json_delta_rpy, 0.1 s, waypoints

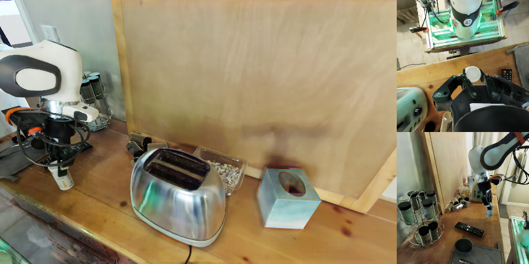R 265 -26 100, -33 5 -94, 16 99 -1, 41. Camera 81 -555 536, 74 34 -57, 45 -89 5

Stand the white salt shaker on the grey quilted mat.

{"arm": {"position": {"x": -12.2, "y": 94.9, "z": 12.6}, "rotation": {"roll": 0.4, "pitch": 0.4, "yaw": 7.7}, "grip": 0.01}}
